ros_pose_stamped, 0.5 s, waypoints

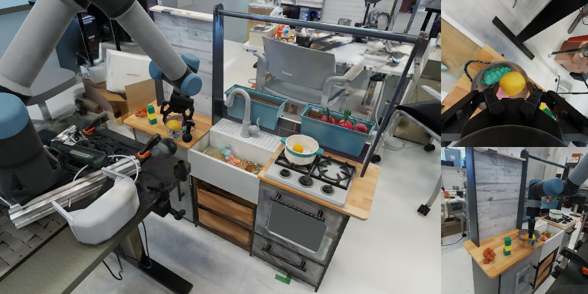R 579 -4 66, -21 22 -95, -61 73 31, 71. Camera -203 -747 758, 66 43 -62, 54 -84 0
pose: {position: {x: 0.5794, y: -0.0038, z: 0.0657}, orientation: {x: 0.336, y: -0.929, z: -0.143, w: 0.063}}
gripper: {position: 0.0709}

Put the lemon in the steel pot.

pose: {position: {x: 0.5703, y: -0.0095, z: 0.1330}, orientation: {x: 0.336, y: -0.929, z: -0.140, w: 0.062}}
gripper: {position: 0.0848}
